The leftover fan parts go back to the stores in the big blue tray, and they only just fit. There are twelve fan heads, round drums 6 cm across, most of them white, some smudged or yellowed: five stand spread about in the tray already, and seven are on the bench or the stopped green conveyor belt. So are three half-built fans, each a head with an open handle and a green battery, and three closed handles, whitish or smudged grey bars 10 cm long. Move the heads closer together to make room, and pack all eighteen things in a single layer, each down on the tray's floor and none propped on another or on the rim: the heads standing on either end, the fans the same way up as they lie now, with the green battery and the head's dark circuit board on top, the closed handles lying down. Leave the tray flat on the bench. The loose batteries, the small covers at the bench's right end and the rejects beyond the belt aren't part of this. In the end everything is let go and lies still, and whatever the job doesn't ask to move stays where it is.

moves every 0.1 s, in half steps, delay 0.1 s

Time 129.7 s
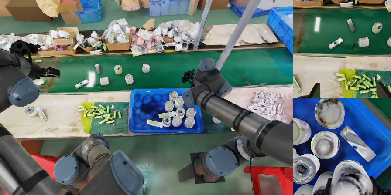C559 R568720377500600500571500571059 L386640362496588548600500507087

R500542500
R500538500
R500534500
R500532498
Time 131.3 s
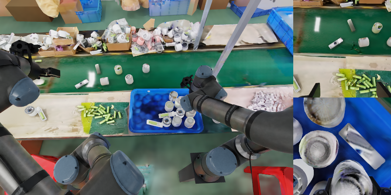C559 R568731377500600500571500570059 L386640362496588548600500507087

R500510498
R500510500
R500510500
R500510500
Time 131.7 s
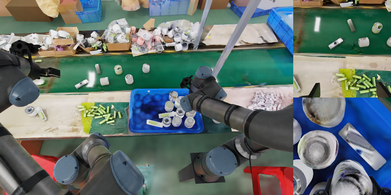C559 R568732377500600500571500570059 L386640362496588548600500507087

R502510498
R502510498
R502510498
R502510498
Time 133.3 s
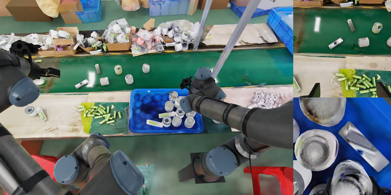C559 R568734377500600500571500570072 L386640362496588548600500507087

R500454502
R500452502
R500450502
R500462502
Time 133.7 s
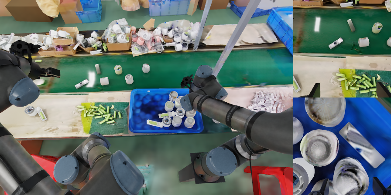C559 R568729377500600500571500570070 L386640362496588548600500507087

R500472502
R500484502
R500490502
R500494502
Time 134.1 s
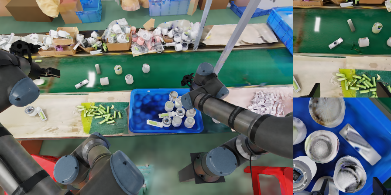C559 R568726377500600500571500570070 L386640362496588548600500507087

R500496500
hold
hold
hold
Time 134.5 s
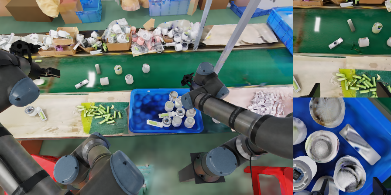C559 R568725377500600500571500570070 L386640362496588548600500507087

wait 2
R522500493500506500500
R582496475500518500500
R656496441500534500500
R718496399500550500500
R688498407500542500500
R700502380500548500500
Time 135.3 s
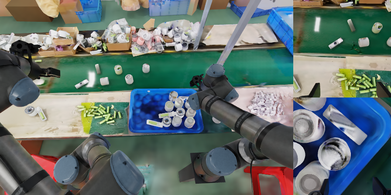C559 R587725370500600500580500559070 L386640362496588548600500507087

R682506369500548500500
R652508377500542500500
R608506406500532500500
R566506438500520500500
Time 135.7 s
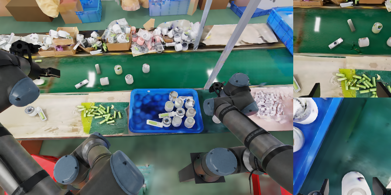C559 R607725356500600500590500544070 L386640362496588548600500507087

R534504466500510500500
R517504483
R507502490
R502502494
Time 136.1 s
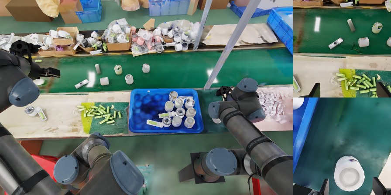C559 R611725352500600500592500540070 L386640362496588548600500507087

hold
hold
hold
hold
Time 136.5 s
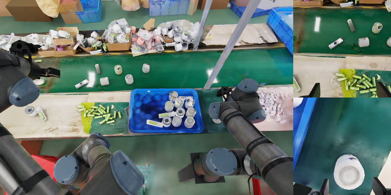C559 R611726352500600500592500540070 L386640362496588548600500507087

hold
R500522504
R500564504
R500586502
R500576502
R500554500
R500532500
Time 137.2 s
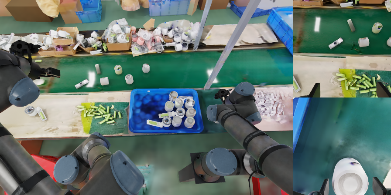C559 R611734352500600500592500540070 L386640362496588548600500507087

R500516500
R500508500
hold
hold
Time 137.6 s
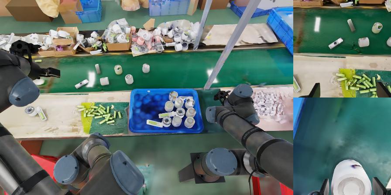C559 R611736352500600500592500540070 L386640362496588548600500507087

hold
hold
hold
R500498500500500500468
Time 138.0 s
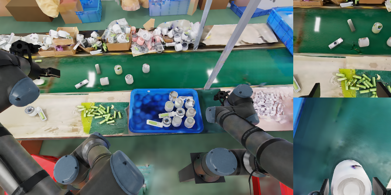C559 R611737352500600500592500540070 L386640362496588548600500507087

R500498500500500500468
R500498500500500500468
R500496500
R500486500500500500477
